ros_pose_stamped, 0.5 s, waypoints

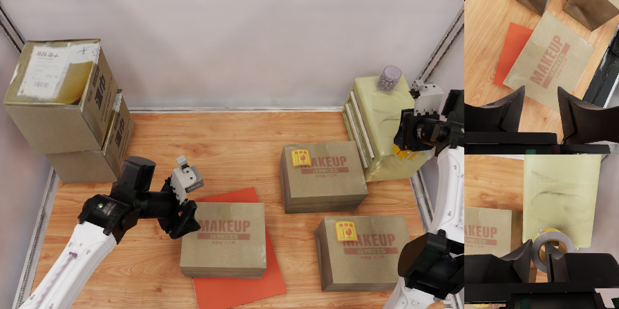R 495 -437 229, 67 12 -73, 14 -99 -4, 23. L 287 96 217, 25 -73 -63, -85 -48 22, 54. Camera -6 -5 1027, 49 1 -87, 0 -100 -1
right_pose: {position: {x: 0.4948, y: -0.4368, z: 0.2287}, orientation: {x: -0.929, y: -0.061, z: -0.363, w: 0.043}}
right_gripper: {position: 0.0226}
left_pose: {position: {x: 0.2867, y: 0.0961, z: 0.2166}, orientation: {x: 0.802, y: -0.417, z: 0.310, w: 0.295}}
left_gripper: {position: 0.0537}

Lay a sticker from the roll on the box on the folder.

right_pose: {position: {x: 0.4773, y: -0.3838, z: 0.2838}, orientation: {x: -0.919, y: 0.004, z: -0.395, w: 0.008}}
right_gripper: {position: 0.0000}
left_pose: {position: {x: 0.3089, y: 0.0286, z: 0.2541}, orientation: {x: 0.792, y: -0.339, z: 0.441, w: 0.250}}
left_gripper: {position: 0.0400}
